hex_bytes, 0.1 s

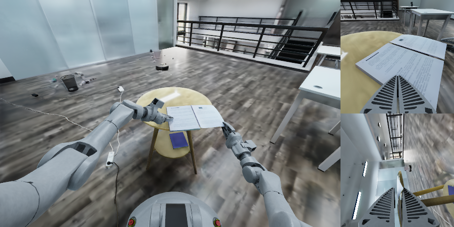R 346 574 666, -11 0 99, -11 99 -1, 18. L 12 556 706, 63 57 53, 64 1 -77, 0. Base. Camera 584, 0 59 81, 100 0 0

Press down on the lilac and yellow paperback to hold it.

8008037EC800800800CCD81C7FD7E5800800800FF2800800800
